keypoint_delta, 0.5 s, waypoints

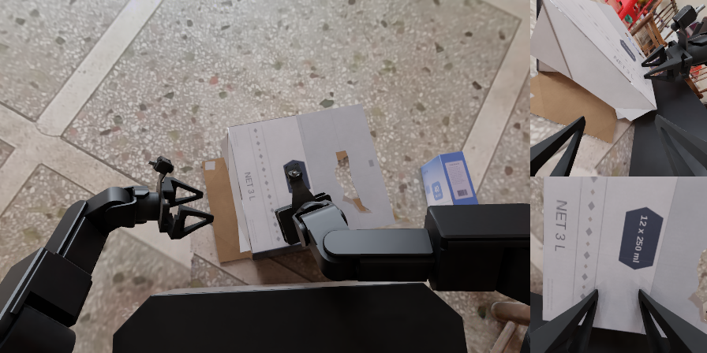R 96 779 112, -10 96 27, 94 1 35, 57. L -103 799 130, 93 35 7, 32 -72 -61, 98. Camera 950, 3 97 24, 100 -4 0

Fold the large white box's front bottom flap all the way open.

R499503496506502497498502494 L503506509506482541489526468
